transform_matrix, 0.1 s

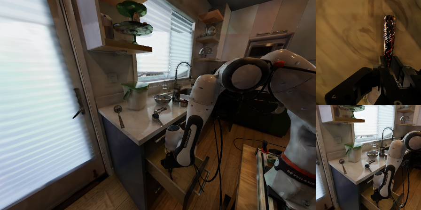R 486 173 -291, 0 1 -100, 68 73 0, 17. Camera 234 582 377, 62 -69 -37, -74 -67 1
matrix: -0.734 0.679 0.001 0.486 0.679 0.734 0.006 0.173 0.003 0.005 -1.000 -0.291; gripper: 0.017

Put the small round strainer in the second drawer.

gripper: 0.003
